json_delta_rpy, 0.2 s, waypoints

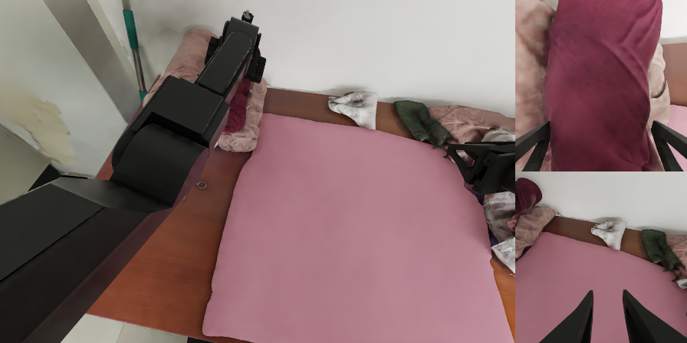R 462 -343 247, 85 15 -51, 16 -99 -2, 29. L 784 90 169, 52 19 -83, -12 -95 -29, 100. Base. Camera 219 26 579, 51 0 -86, 0 -100 1

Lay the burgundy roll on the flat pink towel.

{"right": {"position": {"x": -10.0, "y": -26.3, "z": 2.2}, "rotation": {"roll": -2.0, "pitch": 0.9, "yaw": -1.6}, "grip": 0.30}, "left": {"position": {"x": 0.8, "y": 1.5, "z": -6.9}, "rotation": {"roll": -0.2, "pitch": 0.8, "yaw": 0.2}}}
